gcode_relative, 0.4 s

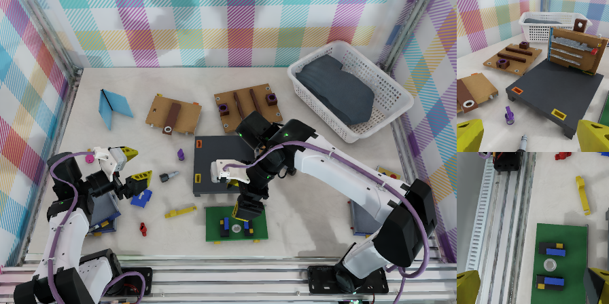R 149 -12 207, -28 55 -79, 96 14 -25, 76. L 259 224 188, 58 -78 -21, -80 -60 1, 69. Camera -159 -6 967, 50 1 -87, -1 -100 -1

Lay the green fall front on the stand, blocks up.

T1 G91 G1 X-6.5 Y1.6 Z-91.1 A-1.7 B0.7 C0.3 S76.9
T2 G91 G1 X0.0 Y0.0 Z0.0 A0.0 B0.0 C0.0 S69.5
